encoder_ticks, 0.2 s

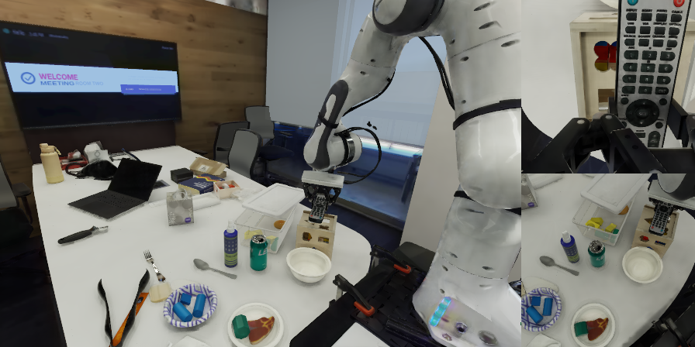R joints 3 20 -20 -141 3 165 42, 473 -172 202, 6 -10 -99, 88 47 1, 49. Camera -35 584 637, 71 -63 -33, -66 -75 2
2080,2281,1819,442,2086,3931,2525,49

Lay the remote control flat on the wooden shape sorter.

2052,2286,1843,455,2102,3917,2492,8
